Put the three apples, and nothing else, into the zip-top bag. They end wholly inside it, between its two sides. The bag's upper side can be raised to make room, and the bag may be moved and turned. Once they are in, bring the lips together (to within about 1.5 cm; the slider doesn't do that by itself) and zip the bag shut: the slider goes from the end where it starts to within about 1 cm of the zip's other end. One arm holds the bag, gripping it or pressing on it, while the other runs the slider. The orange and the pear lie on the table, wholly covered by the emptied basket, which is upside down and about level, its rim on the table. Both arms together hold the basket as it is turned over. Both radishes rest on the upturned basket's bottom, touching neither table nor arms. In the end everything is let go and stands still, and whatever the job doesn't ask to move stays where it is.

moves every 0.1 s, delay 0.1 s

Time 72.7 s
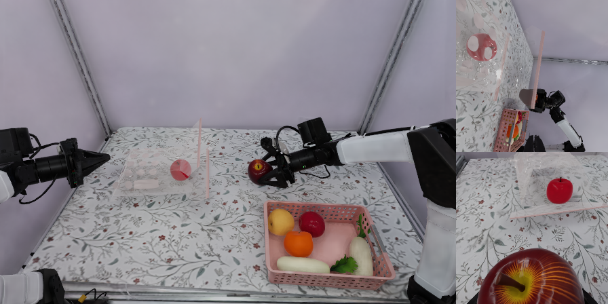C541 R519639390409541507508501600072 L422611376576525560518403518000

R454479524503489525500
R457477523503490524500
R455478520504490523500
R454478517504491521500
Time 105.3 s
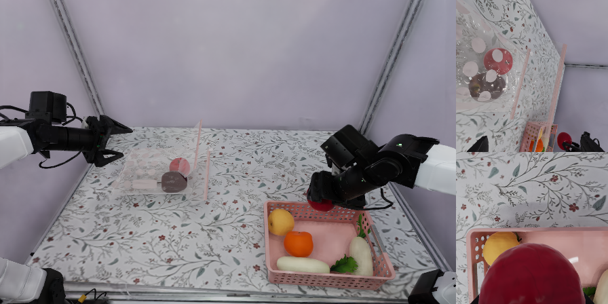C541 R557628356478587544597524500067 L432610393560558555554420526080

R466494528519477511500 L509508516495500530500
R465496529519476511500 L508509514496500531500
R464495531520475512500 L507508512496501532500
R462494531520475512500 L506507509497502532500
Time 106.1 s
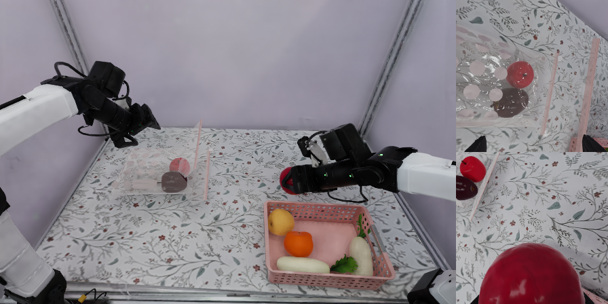C541 R542630371447569549584535541067 L443612400529583548588457521080

R461489527523474514500 L503504502501505532500
R462489526523474514500 L502504500502505533500
R462489526523473514500 L503502499502506533500
R461489525524473515500 L503501499503506533500
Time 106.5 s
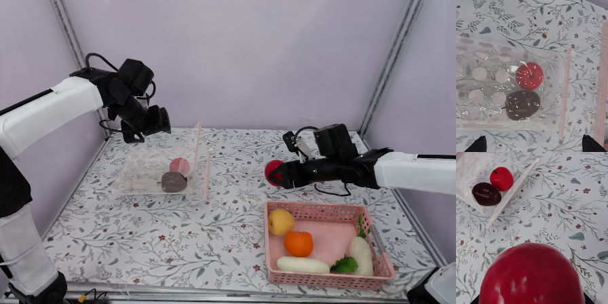C541 R532634380430557543568536564067 L450613400509587548598484512080

R460486526525473515500 L503500499503506532500
R458479529526473517500 L502500498504506533500
R458475529528473517500 L502499498504507533500
R459476529528474517500 L497498499503504525500
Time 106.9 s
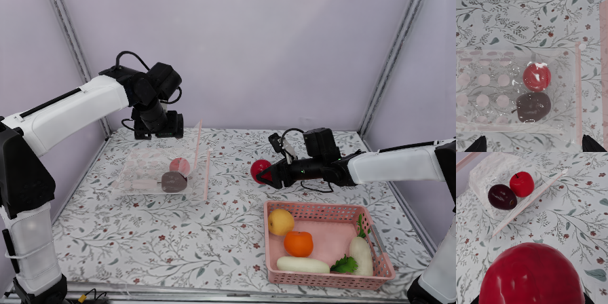C541 R523637388418545535551533579067 L455614400493587550600506503080

R460481526527474517500 L491496500503502518500
R461484525526474516500 L487495500502499512500
R462486524526474516500 L485494502503498508500
R464487523525474515500 L488494502502498507500
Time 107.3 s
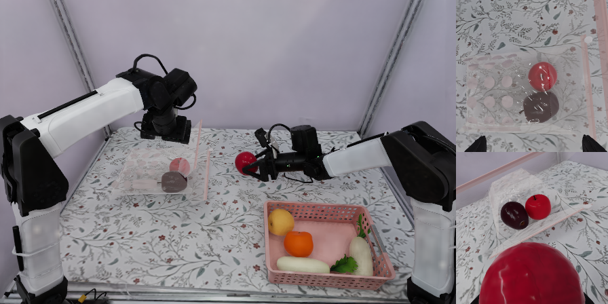C541 R510639399406528520527523593067 L456614399486585551599517499080

R465488521525474515500 L490494502502498506500
R464490515522477513500 L491495501502498505500
R463492510519480512500 L494497501501499503500
R459494501515485509500 L497501501
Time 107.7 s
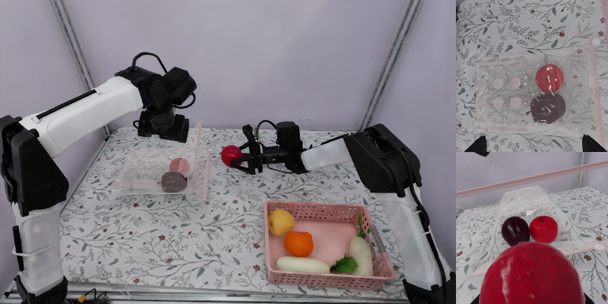C541 R500640408402517508510512599067 L454613400482583552598521501080

R455494497511489508500
R464493490508492506500
R464493488506494505500
R469494491505496504500
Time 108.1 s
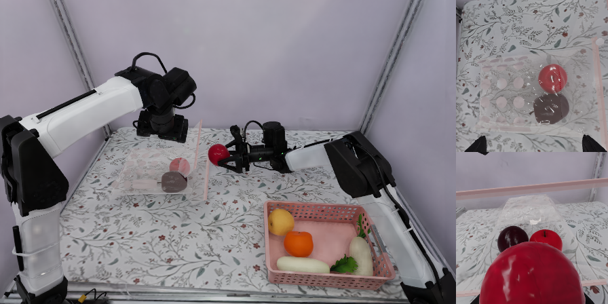C541 R489641407401512500501506600067 L453613400481583552598522501080

R470494497505498504500
R475500498503499504500
R478505496502500503500
R482507496501500503500
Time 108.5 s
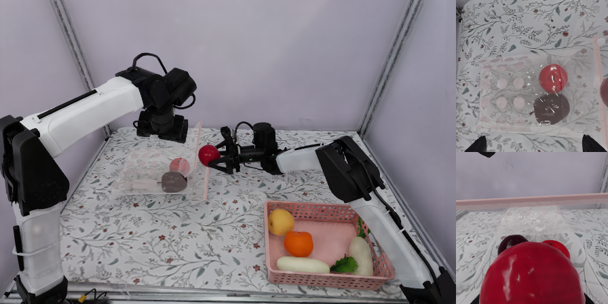C541 R482642407401510499499504600067 L453613400481583552598522501080

R487502497502500503500
R489498498503500504500
R490495498504500504500
R489495498504500504500
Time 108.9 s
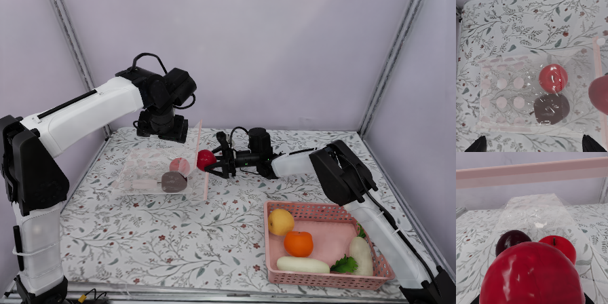C541 R480645407400510499500505600067 L453613400481583552598522501080

R488497496504500504500
R487499495503499504500
R489497495503499503500
R491495496503499503500
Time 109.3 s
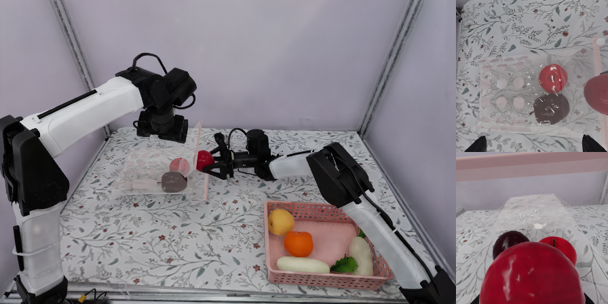C541 R478647407400509499500505600067 L453613400481583552598522501080

R494492497503500503500
R495491497504500503500
R495492497503500503500
R495492496503499503500
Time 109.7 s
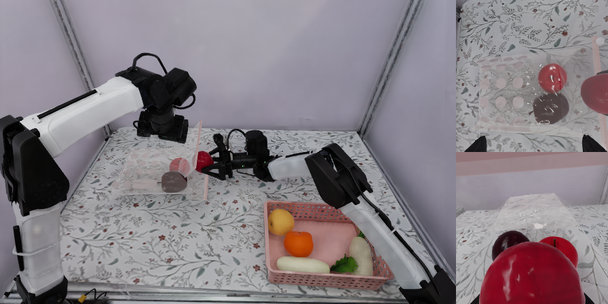C541 R477647407400509500500504600067 L453613400481584552598522501080

R495493496503499503500
R496495497502499502500
R498497499
hold
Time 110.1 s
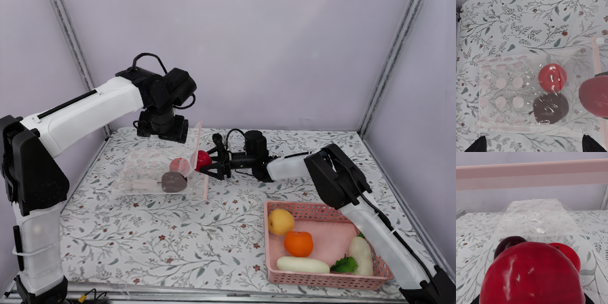C541 R476645406400507499499502600067 L453613400481584552598522501080

hold
R501502501
R501502501
R501501501
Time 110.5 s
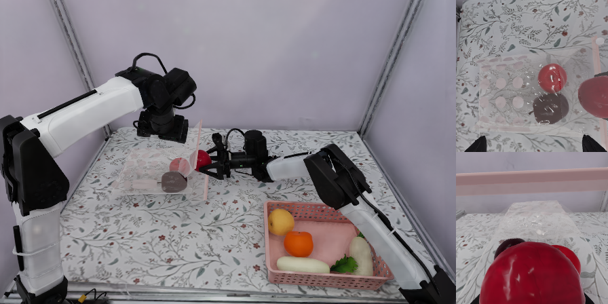C541 R476645406400506499499502600067 L453613400481584552598522501080

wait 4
R501504500
R501508500
R500511500
R500513499
R500508499501500500515
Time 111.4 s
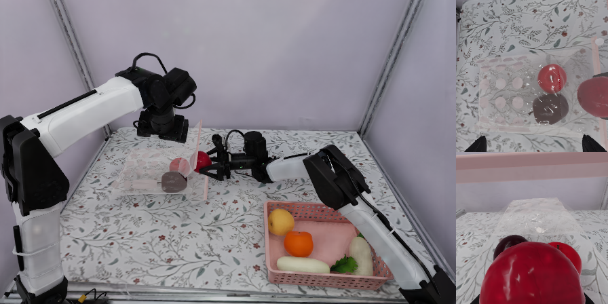C541 R476648406400507499499503600067 L454613400481584552598522501080

R500502500501500501515
R500497500502500501512
R500497500
R500497500
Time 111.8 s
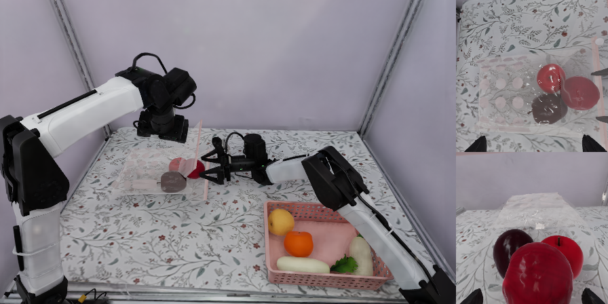C541 R476649406400508499499503600081 L454613400481584552598522501080

R500498500
R513491500
R526485500
R534481499501500499500
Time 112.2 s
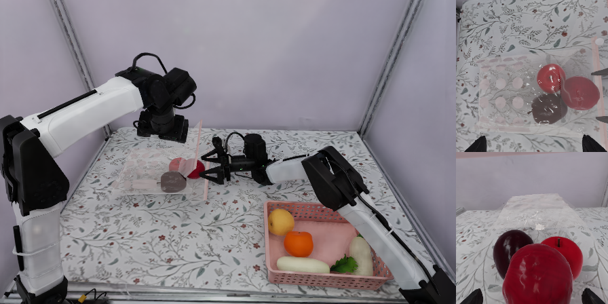C541 R477651405400508499499504600081 L454613400481584552598522501080

R537470500
R532457503506499501500
R520458499506498502500
R515467495505497501500
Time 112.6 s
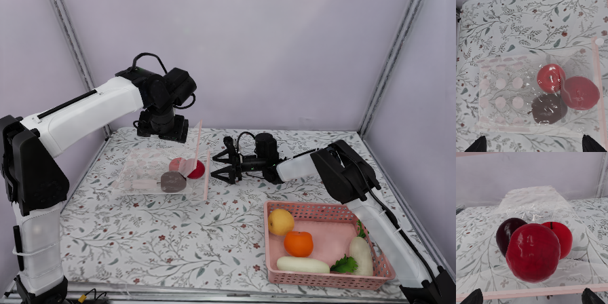C541 R487646408400509501502504600081 L454613400481584552598522501080

R513480492502497500500
R515486492
R516485495
R516480497
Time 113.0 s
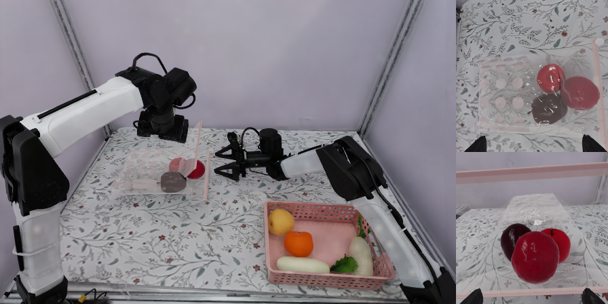C541 R490645407400509500500504600081 L454613400481584552598522501080

R514477497
R513476495
R513478495
R510482495
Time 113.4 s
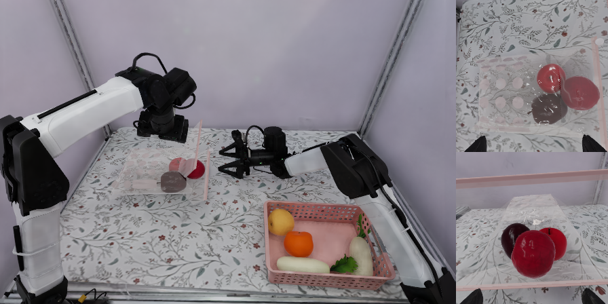C541 R493643407400509500500504600081 L454613400481584552598522501080

R508484495
R506486495
R505486495
R505485495
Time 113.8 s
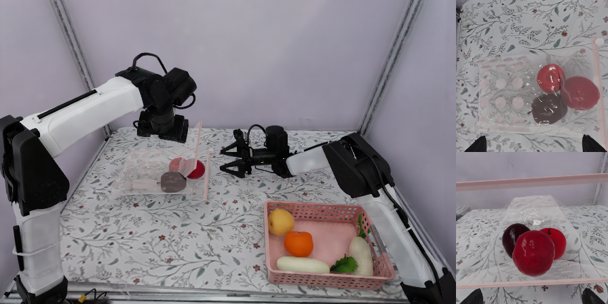C541 R493643407400509500500504600081 L454613400481584552598522501080

R505485495
R505486496
R503490498
R502498499
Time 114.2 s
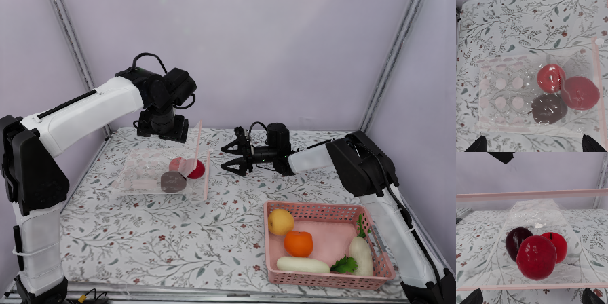C541 R494637406400508499499501600081 L454613400481584552598522501080

R501506500
R500508500498500498500
R500506500
R500505500
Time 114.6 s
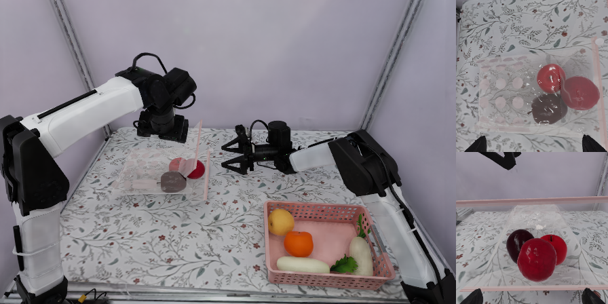C541 R494638406400509498498502600081 L454613400481584552598522501080

R500503501
R500502501
R500502501
R500502501
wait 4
R499503501492503499495
R499505502485506498495
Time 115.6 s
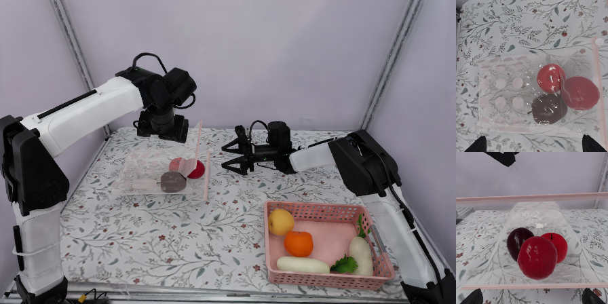C541 R494638406400509498499503600079 L454613400481584552598522501080

R499507502478509498490
R499508502473511497491
R497505502472511498490
R497499503472512498492
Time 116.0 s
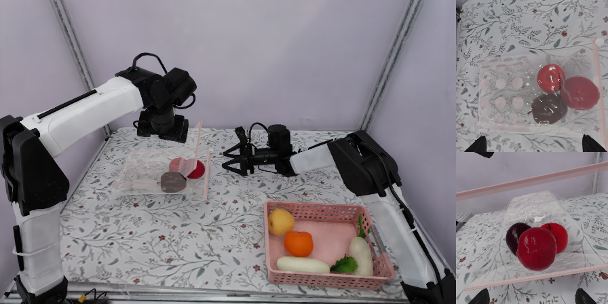C541 R496644407401513505508526596066 L454613400481584552598522501080

R497495503472512499490
R496494501472511498491
R494492499473511499490
R493492498473511499491
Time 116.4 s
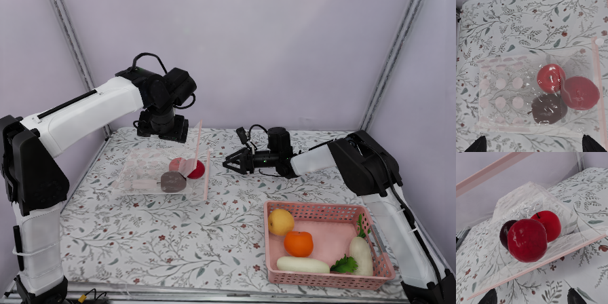C541 R496646409402518511518546587054 L454613400481584552598522501080

R493492497473511499490
R494494498472511499491
R494494498472511499490
R495494498472511499491
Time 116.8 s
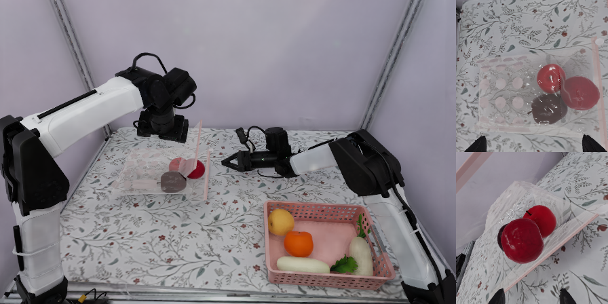C541 R496648409405525516529568567038 L454613400481584552598522501080

R494494498473511499490
R494492498473511499491
R493490499474511499490
R493488500474511499491
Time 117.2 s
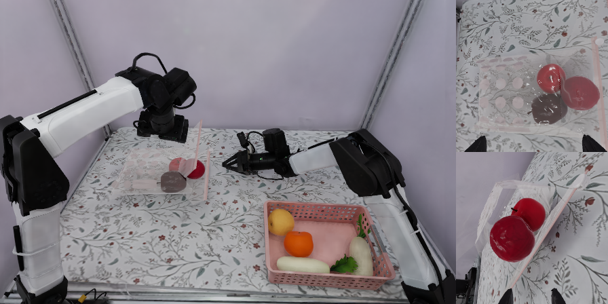C541 R496652408407533518537581546027 L454613400481584552598522501080

R492484501475511500490
R491482502476511500491
R491482501476511500490
R491483501476511500493
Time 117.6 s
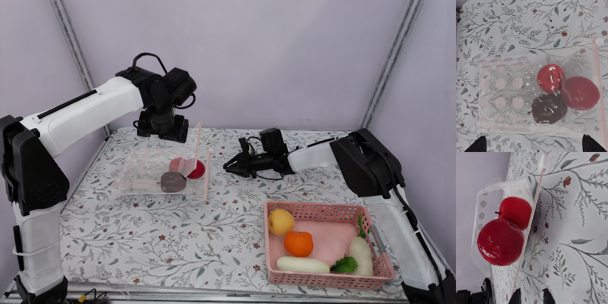C541 R496654409410541518544588517011 L454613400481584552598522501080

R490485500476511500494
R488487500477511500500
R480489500482508500495
R471493499487506500500
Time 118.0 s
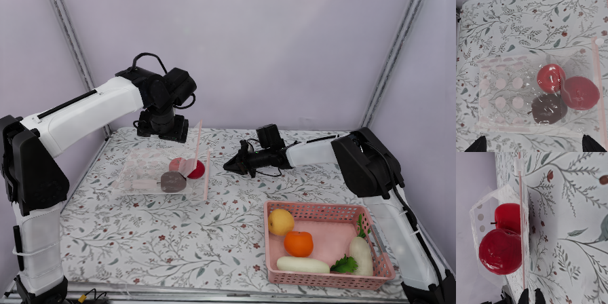C541 R495653410412545518545589497000 L454613400481584552598522501080

R463499498492503500500
R460511496494502500500
R471520495494502498500
R475520496495502498500
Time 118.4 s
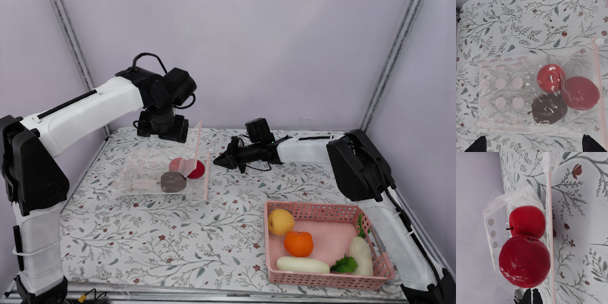C541 R484652409412545516544589492000 L454613400481584552598522501080

R477514499497502499500
R477506502
R477505500
R479508497
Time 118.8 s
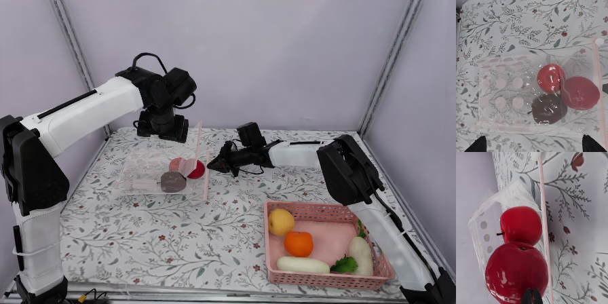C541 R480653410412545517544589491000 L454613400481584552598522501080

R481508497
R485508498
R486507497
R485506497
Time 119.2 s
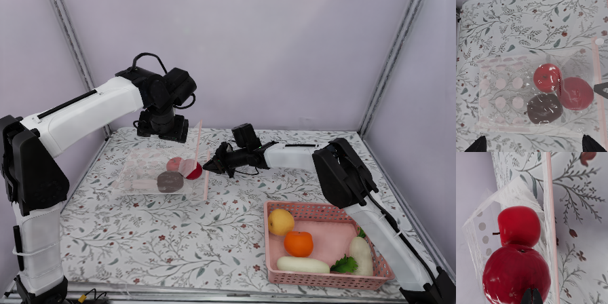C541 R477654410413546517545589490000 L454613400481584552598522501080

R483506497
R482506497
R485507496
R489506496
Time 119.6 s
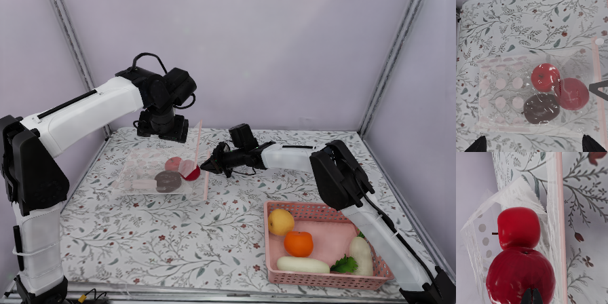C541 R475654410413546517545589491000 L454613400481584552598522501080

R492505496
R492504497
R492504497
R492504497
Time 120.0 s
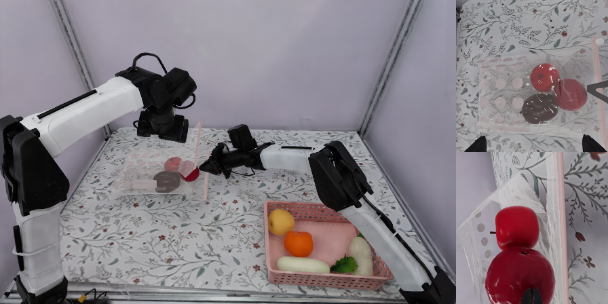C541 R475655410413546517545589490000 L454613400481584552598522501080

R493504497
R495503497
R497501499
R499498502
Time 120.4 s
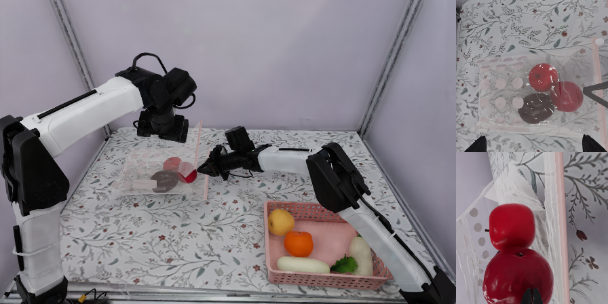C541 R473656408413547516545588489000 L454613400481584552598522501080

R501497503
R501498502
R501500502
R501500502
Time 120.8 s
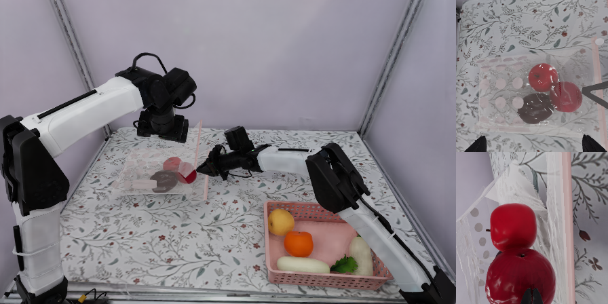C541 R472656408413546517545589490000 L454613400481584552598522501080

R501500502
R501500501
R495501500
R489503498
R483504497
R480506494
R481506491
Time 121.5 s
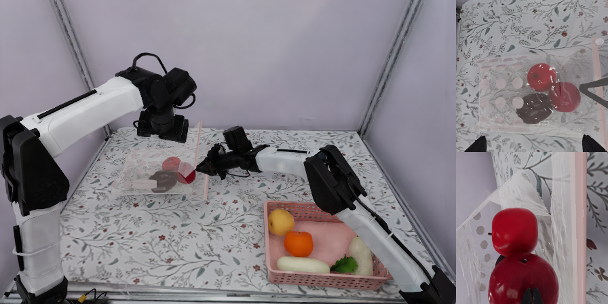C541 R468656410412544518543590491000 L454613400481584552598522501080

R484506489
R504502493498500498500
R522498497
R537494500
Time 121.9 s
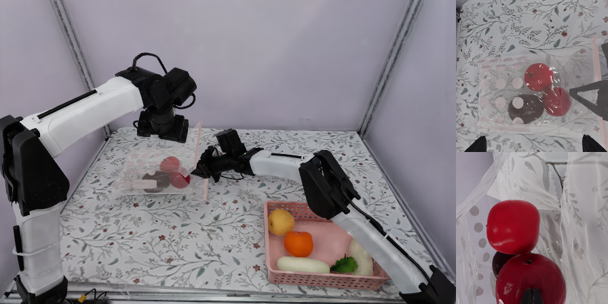C541 R467660406413546516545589489000 L454613400481584552598522501080

R542478502
R540458509505500504500
R534449510508499506500
R526454505508497506500
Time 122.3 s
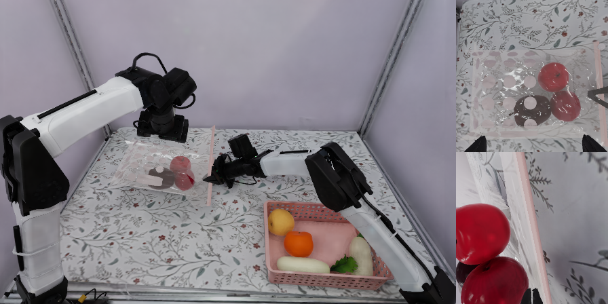C541 R480662408415551517548586483000 L454613400481584552598522501080

R516465499506496504500
R513474496504496503500
R513479496504496502500
R514477496503496502500
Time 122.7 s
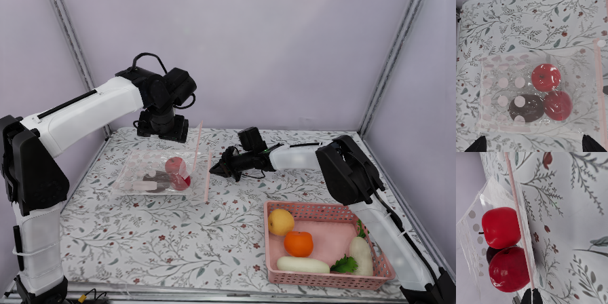C541 R485659408415550517547587485000 L454613400481584552598522501080

R514472498505497503500
R513469499505497504500
R512470498505497503500
R510470498505497504500
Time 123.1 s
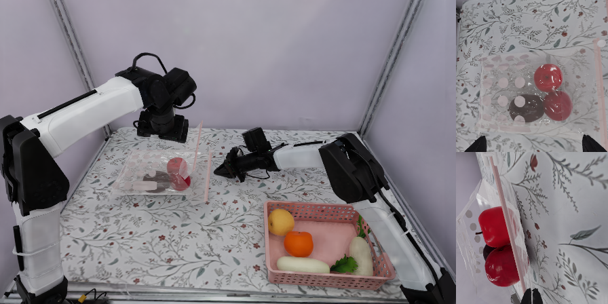C541 R488658409415549517547587485000 L454613400481584552598522501080

R510472498505497503500
R508474497504497503500
R505474498505497503500
R503475497504497503500
